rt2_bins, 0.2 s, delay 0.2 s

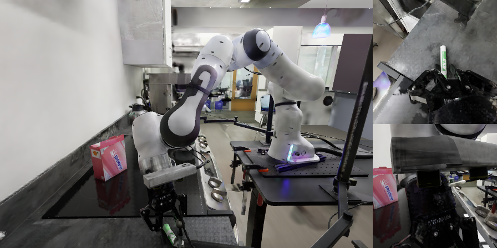R 527 427 10, -26 43 -87, 86 51 0, 45. Camera 490 814 433, -1 -96 -27, -100 1 0

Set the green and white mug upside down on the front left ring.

0 129 123 160 128 128 128 127
